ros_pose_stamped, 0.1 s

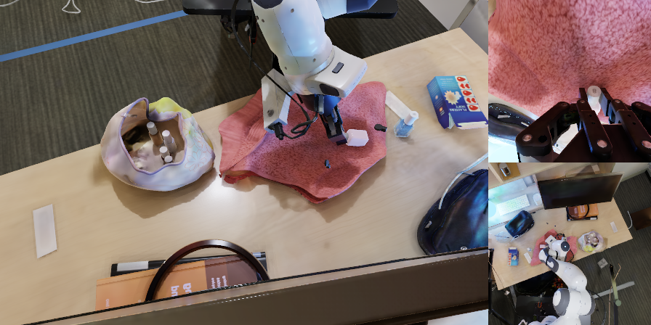R 604 71 37, 15 47 -87, -98 -2 -18, 23. Camera 965 -126 607, -45 0 -89, -2 100 1
pose: {position: {x: 0.6044, y: 0.0705, z: 0.0368}, orientation: {x: -0.706, y: 0.661, z: 0.111, w: 0.229}}
gripper: {position: 0.0232}

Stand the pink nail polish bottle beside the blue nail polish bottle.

pose: {position: {x: 0.6037, y: 0.0712, z: 0.0368}, orientation: {x: -0.708, y: 0.660, z: 0.116, w: 0.224}}
gripper: {position: 0.0000}
